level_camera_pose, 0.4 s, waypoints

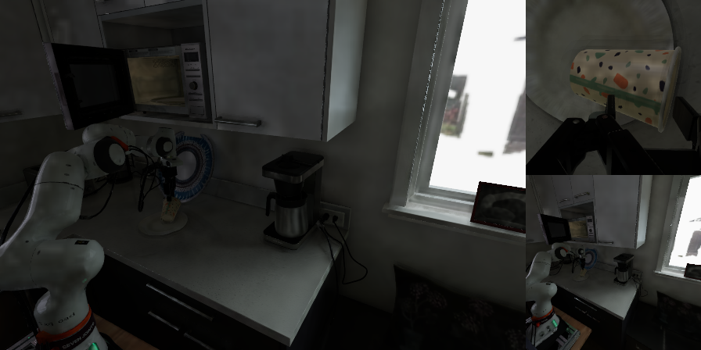R -475 605 1265, -2 99 -14, -6 14 99, 57. Camera 710, -1 36 93, 100 2 0
R381651566498599486494514599057

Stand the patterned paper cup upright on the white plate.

R379655566501598480495520598056
